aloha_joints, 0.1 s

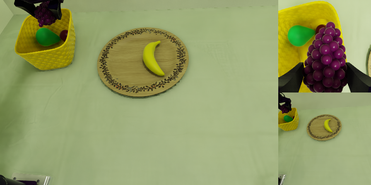R joints -3 118 -106 9 68 -2, 474 6 172, 25 13 -96, -4 -99 -15, 65. Camera -31 -333 511, 54 12 -83, 5 -99 -11
[-0.055, 2.063, -1.842, 0.162, 1.184, -0.036, 0.64]

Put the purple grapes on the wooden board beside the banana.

[-0.134, 2.045, -1.799, 0.142, 1.193, -0.150, 0.24]
